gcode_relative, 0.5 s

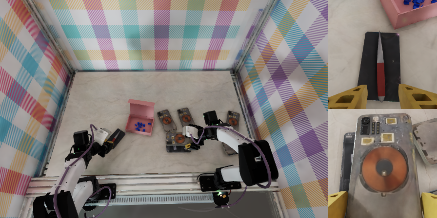R 228 -168 57, 14 65 -74, 99 -10 10, 72. L 238 253 56, 57 -40 -72, -56 -83 2, 31. Camera -123 7 965, 51 -6 -86, -8 -100 2

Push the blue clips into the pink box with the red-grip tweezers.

T1 G91 G1 X-1.1 Y-1.4 Z-14.7 A-0.3 B0.0 C0.7 S54.5
T2 G91 G1 X0.4 Y0.1 Z0.4 A0.0 B-0.2 C0.0 S32.0
